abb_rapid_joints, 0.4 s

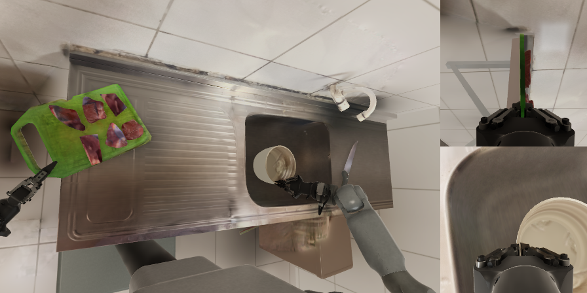R joints 16 -17 -82 94 18 10 -53, 254 -518 86, 15 31 -94, 97 -24 7, 4. L joints 71 -16 29 -88 -133 1 65, 316 278 134, 78 -63 0, 0 0 100, 7. Camera 286 223 903, 12 -49 -86, 0 -87 50
T_ROB_R: MoveAbsJ [16.2,-16.6,-82.1,93.8,18.2,9.8,-53.0], vmax, fine, tool0;
T_ROB_R: g_MoveTo 4.3;
T_ROB_L: MoveAbsJ [71.2,-15.7,29.1,-88.4,-133.4,0.8,65.2], vmax, fine, tool0;
T_ROB_L: g_MoveTo 7.0;

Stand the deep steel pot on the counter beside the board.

T_ROB_R: MoveAbsJ [19.0,-21.2,-69.8,101.0,18.5,5.5,-67.2], vmax, fine, tool0;
T_ROB_R: g_MoveTo 0.0;
T_ROB_L: MoveAbsJ [71.1,-14.6,29.1,-84.5,-130.9,5.5,69.0], vmax, fine, tool0;
T_ROB_L: g_MoveTo 0.0;
